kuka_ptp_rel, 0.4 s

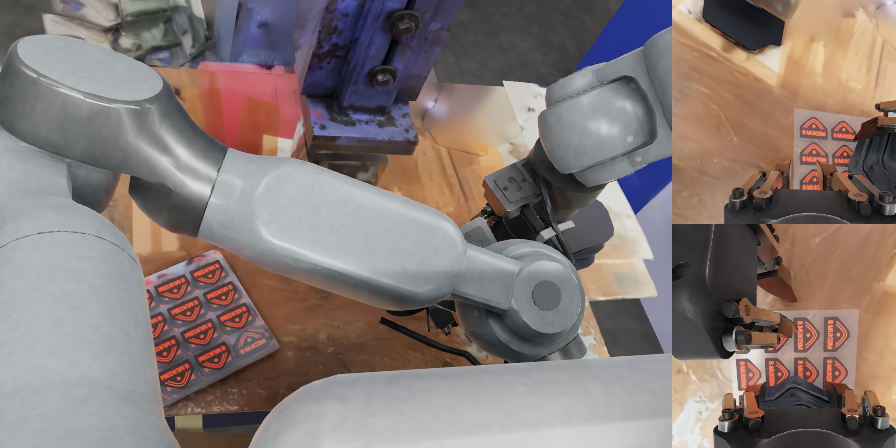R joints 73 71 -138 120 57 -22 -26, 362 -239 29, 5 -15 -99, 94 34 0, 61. L joints 169 85 -107 -111 -133 -46 -80, 333 -171 34, 48 -22 -85, 31 -86 40, 28. Camera -6 192 714, 52 -29 -81, -16 -96 24

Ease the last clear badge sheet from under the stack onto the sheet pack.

R: GRIP(59.9)
L: PTP_REL {A1 -0.34, A2 0.79, A3 1.35, A4 0.99, A5 -0.92, A6 -0.61, A7 1.09}
L: GRIP(28.6)
